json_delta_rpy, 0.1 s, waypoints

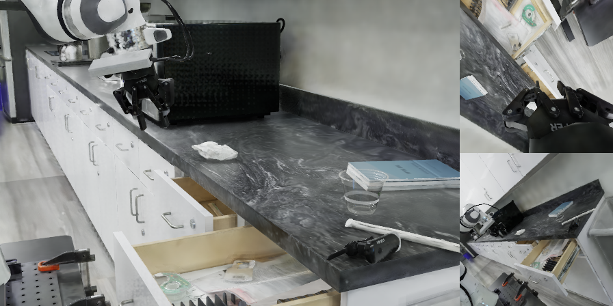R 395 227 146, 26 2 -97, -78 59 -20, 50. Camera 101 -1004 399, 35 90 -25, 93 -36 0

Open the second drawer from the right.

{"arm": {"position": {"x": 19.3, "y": 49.5, "z": -53.1}, "rotation": {"roll": -3.9, "pitch": -2.8, "yaw": 10.2}, "grip": 0.53}}
